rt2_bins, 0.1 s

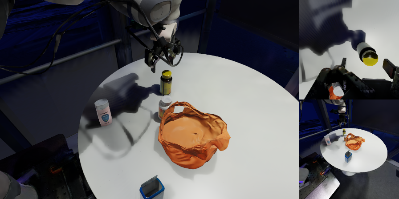R 650 106 141, 3 4 -100, 100 0 3, 80. Camera 268 -398 617, 37 58 -72, 84 -54 0

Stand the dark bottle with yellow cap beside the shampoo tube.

0 129 128 127 128 128 128 24
